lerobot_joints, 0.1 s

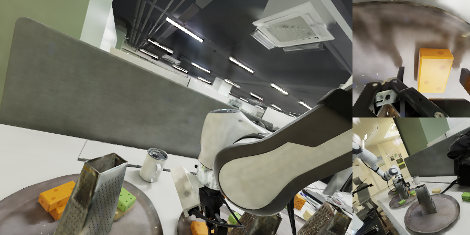R joints 45 43 -21 -111 3 142 124, 537 186 21, -5 -28 -96, 99 -17 0, 80. Camera 312 513 346, 88 -45 -16, -37 -86 36
{"j1.pos": 44.6, "j2.pos": 43.3, "j3.pos": -20.9, "j4.pos": -110.9, "j5.pos": 3.3, "j6.pos": 142.2, "j7.pos": 124.0, "grip.pos": 90}

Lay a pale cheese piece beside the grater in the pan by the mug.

{"j1.pos": 44.4, "j2.pos": 39.2, "j3.pos": -22.8, "j4.pos": -110.2, "j5.pos": 2.1, "j6.pos": 137.4, "j7.pos": 122.4, "grip.pos": 89}
